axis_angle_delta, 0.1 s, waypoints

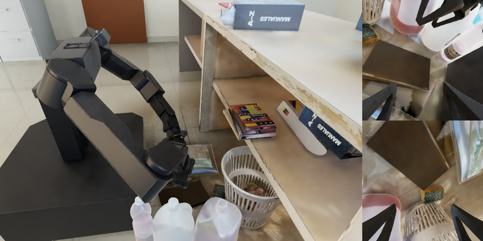R 373 -183 -199, 24 21 -95, 42 86 29, 79. L 342 -31 -205, 2 -85 -53, -84 -30 46, 67. Camera 252 -850 573, 12 82 -56, 99 -14 0

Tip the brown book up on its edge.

right position: 3.1 0.6 -2.0; rotation: 0.52 0.52 0.68 2.9; gripper: 8.7
left position: 0.8 0.5 -2.2; rotation: 0.39 0.55 0.74 13.4; gripper: 4.3
